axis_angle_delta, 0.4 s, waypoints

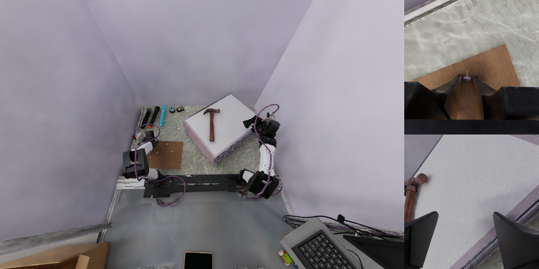R 341 -351 252, 93 15 -33, -4 -85 -52, 87. L 270 436 23, 31 65 -70, 90 -43 -1, 20. Camera -170 18 977, 51 -3 -86, -2 -100 3

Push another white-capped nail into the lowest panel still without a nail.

right position: 0.0 0.0 0.0; rotation: -0.45 -0.74 0.50 0.1
left position: 0.0 0.0 -0.1; rotation: -0.16 -0.88 -0.44 0.3; gripper: 0.2
